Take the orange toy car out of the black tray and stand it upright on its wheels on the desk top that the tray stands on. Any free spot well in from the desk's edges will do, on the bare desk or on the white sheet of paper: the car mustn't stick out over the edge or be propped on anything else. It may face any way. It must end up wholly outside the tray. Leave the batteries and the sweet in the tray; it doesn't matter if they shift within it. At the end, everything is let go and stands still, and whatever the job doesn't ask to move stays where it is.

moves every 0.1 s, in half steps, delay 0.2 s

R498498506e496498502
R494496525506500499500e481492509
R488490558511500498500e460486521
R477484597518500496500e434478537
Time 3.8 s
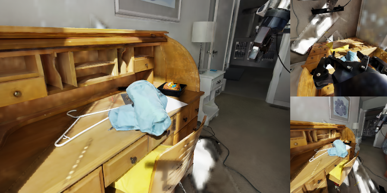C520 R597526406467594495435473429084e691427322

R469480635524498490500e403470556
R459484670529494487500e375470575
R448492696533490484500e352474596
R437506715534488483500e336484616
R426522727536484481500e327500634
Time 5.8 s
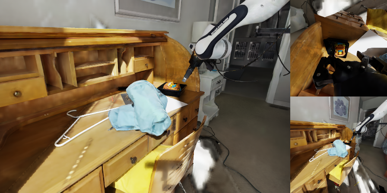C520 R560566507471586542456527415084e629461391

R488488523506496502500
R490488517504496501500
R494490515
R495492514
R495494511
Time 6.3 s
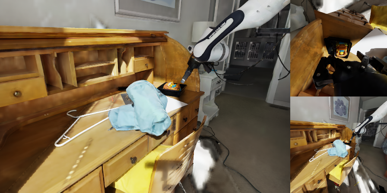C520 R558567511470585544456528415084e629465393

R497498508
R499502504
hold
hold
hold
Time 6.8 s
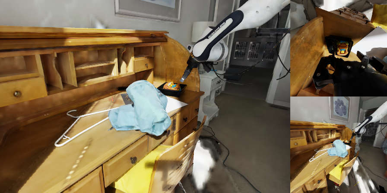C520 R557567512469584544457530415084e628466393

hold
hold
R489518512500500500482
R483536524499500502482
R477548533499500502484
R479544529499500502494
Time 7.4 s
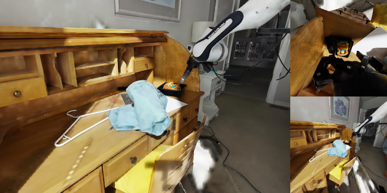C520 R557567513469584544457529415077e628467394

R480540528
R483534524
R482528522
R483524520
R486520517
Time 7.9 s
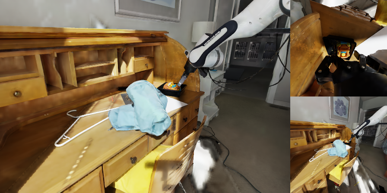C520 R554575517468584544457529415066e627476397

R488518513
R489516512
R489518512
R490516510
R493512507
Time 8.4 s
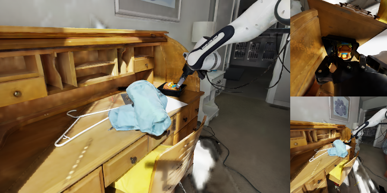C520 R552579520468584544457529414066e626482399

R494508505
R496504502
R497502500
R497500500
hold
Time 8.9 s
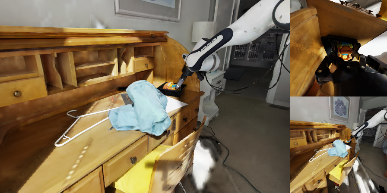C520 R552580521468583545457529415066e625484400

hold
hold
hold
hold
hold
